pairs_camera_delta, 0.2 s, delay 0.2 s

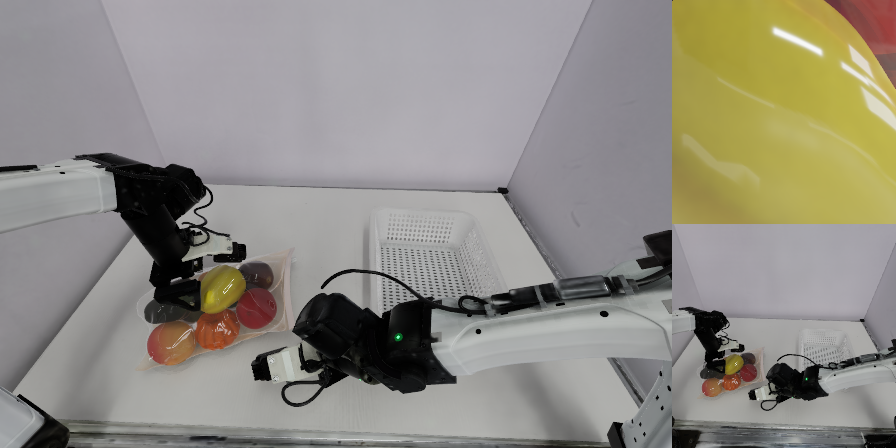R -47 192 530, -49 17 85, 26 97 -4, 0. L -263 116 581, 11 73 67, 27 63 -73, 92. Camera 591, 1 -76 -66

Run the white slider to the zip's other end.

R: position x=+12 y=-18 z=+24 rotation rx=-17.0 ry=-2.1 rz=+17.9 | L: position x=-5 y=+16 z=+10 rotation rx=-2.3 ry=-5.5 rz=+5.2 grip=-16
